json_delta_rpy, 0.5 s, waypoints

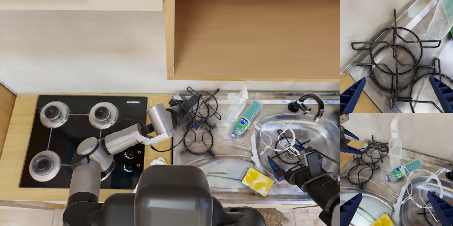R 246 -410 274, 75 33 -57, 40 -92 0, 102. L 467 -107 113, 47 -45 -76, -71 -70 -3, 102. Camera 23 -27 1203, 37 1 -93, 1 -100 -1

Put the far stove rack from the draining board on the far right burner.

{"left": {"position": {"x": 24.2, "y": -21.4, "z": -32.4}, "rotation": {"roll": 2.3, "pitch": 0.0, "yaw": 0.1}, "grip": 0.23}}
